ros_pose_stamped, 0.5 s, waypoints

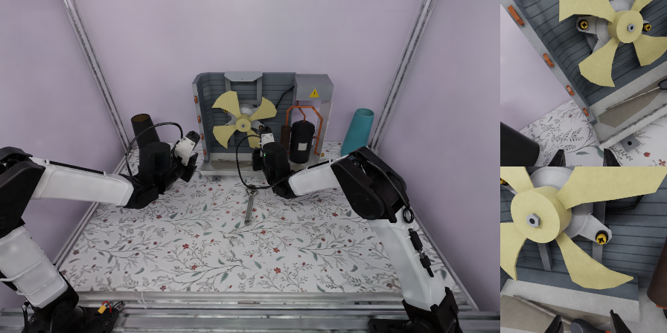R 534 -47 150, 97 22 -13, 23 -97 -1, 37. L 432 182 200, 95 -22 -20, -29 -85 -44, 30. Camera -176 -38 661, 77 4 -64, 4 -100 -1
right_pose: {position: {x: 0.5338, y: -0.0470, z: 0.1496}, orientation: {x: -0.748, y: -0.084, z: -0.654, w: 0.077}}
right_gripper: {position: 0.0374}
left_pose: {position: {x: 0.4321, y: 0.1820, z: 0.2000}, orientation: {x: -0.730, y: 0.262, z: -0.626, w: 0.076}}
left_gripper: {position: 0.0300}

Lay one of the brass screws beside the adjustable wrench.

right_pose: {position: {x: 0.5349, y: -0.0568, z: 0.1769}, orientation: {x: -0.711, y: 0.081, z: -0.688, w: 0.121}}
right_gripper: {position: 0.0380}
left_pose: {position: {x: 0.4914, y: 0.1293, z: 0.2226}, orientation: {x: -0.704, y: 0.194, z: -0.672, w: 0.124}}
left_gripper: {position: 0.0295}
